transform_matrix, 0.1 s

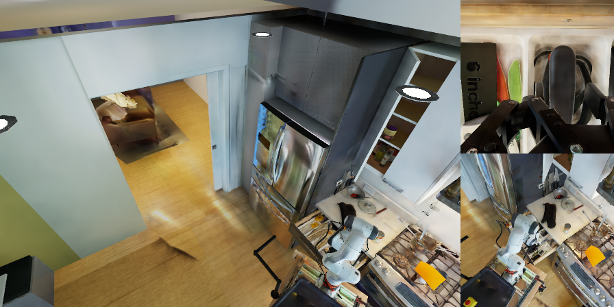R 302 32 -91, -24 3 -97, 34 94 -5, 50. Camera -1034 161 2027, 58 49 -65, 65 -76 0
matrix: -0.910 0.336 -0.243 0.302 0.339 0.940 0.031 0.032 0.239 -0.054 -0.970 -0.091; gripper: 0.050

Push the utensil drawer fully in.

matrix: -0.908 0.333 -0.252 0.298 0.337 0.941 0.030 0.036 0.247 -0.058 -0.967 -0.027
